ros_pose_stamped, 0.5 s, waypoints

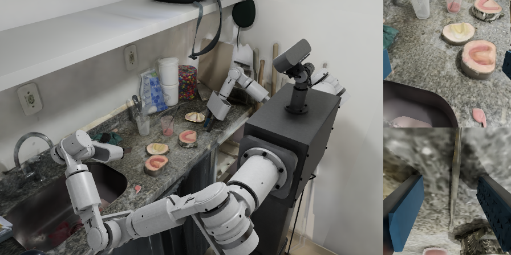R 525 -349 15, 24 35 -90, -82 57 0, 43. L 583 203 204, 23 -82 -53, -97 -26 -1, 94. Camera -210 805 948, 48 -67 -56, -81 -59 0
right_pose: {position: {x: 0.5246, y: -0.3488, z: 0.0155}, orientation: {x: -0.452, y: 0.865, z: 0.103, w: 0.192}}
right_gripper: {position: 0.0427}
left_pose: {position: {x: 0.5832, y: 0.2035, z: 0.2038}, orientation: {x: 0.693, y: -0.534, z: 0.387, w: 0.290}}
left_gripper: {position: 0.0940}

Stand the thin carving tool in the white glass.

right_pose: {position: {x: 0.5248, y: -0.3488, z: 0.0151}, orientation: {x: -0.456, y: 0.863, z: 0.103, w: 0.192}}
right_gripper: {position: 0.0000}
left_pose: {position: {x: 0.5831, y: 0.2036, z: 0.2037}, orientation: {x: 0.694, y: -0.534, z: 0.387, w: 0.290}}
